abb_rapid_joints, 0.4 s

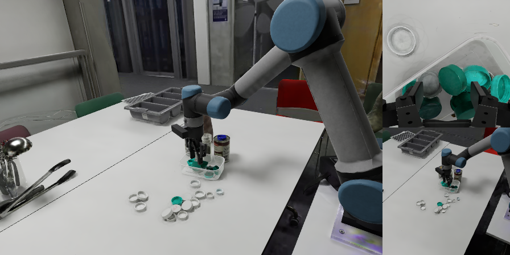R joints -189 -61 103 -132 -90 -76, 606 42 77, -1 0 -100, 92 -39 -1, 52. Camera 69 754 617, 56 -72 -41, -80 -59 -6
MoveAbsJ [-188.7,-60.9,103.5,-132.1,-90.1,-75.9], vmax, fine, tool0;
g_MoveTo 51.9;

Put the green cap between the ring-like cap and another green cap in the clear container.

MoveAbsJ [-182.9,-66.1,101.4,-125.3,-90.1,-55.6], vmax, fine, tool0;
g_MoveTo 52.1;
